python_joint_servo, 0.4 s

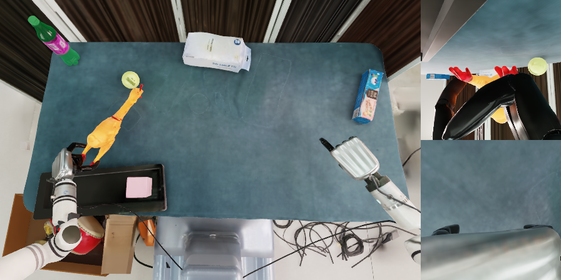R joints 27 -64 7 -67 -109 65 -3, 443 -371 167, 23 21 -95, 71 63 31, 94, tips -22 71 138, -29 153 142, -31 76 88, -43 82 70, -59 83 59. L joints -36 -72 -7 -90 20 60 -4, 456 421 87, 57 -64 -51, 76 65 2, 64, tips 28 84 127, 48 138 141, 41 79 87, 54 82 72, 65 80 56. Camera 300 -8 899, 25 2 -97, -1 -100 -2
right.servo_j([0.465, -1.112, 0.126, -1.169, -1.905, 1.130, -0.046])
right.gripper.move(0.094)
right.move_thumb(-0.022, 0.071, 0.138)
right.move_index(-0.029, 0.153, 0.142)
right.move_middle(-0.031, 0.076, 0.088)
right.move_ring(-0.043, 0.082, 0.070)
right.move_little(-0.059, 0.083, 0.059)
left.servo_j([-0.620, -1.249, -0.119, -1.579, 0.343, 1.044, -0.076])
left.gripper.move(0.064)
left.move_thumb(0.028, 0.084, 0.127)
left.move_index(0.048, 0.138, 0.141)
left.move_middle(0.041, 0.079, 0.087)
left.move_ring(0.054, 0.082, 0.072)
left.move_little(0.065, 0.080, 0.056)

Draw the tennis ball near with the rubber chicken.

right.gripper.move(0.100)
right.move_thumb(-0.022, 0.071, 0.137)
right.move_index(-0.029, 0.152, 0.142)
left.servo_j([-0.597, -1.268, -0.137, -1.487, 0.245, 1.035, -0.089])
left.gripper.move(0.019)
left.move_index(0.048, 0.139, 0.141)
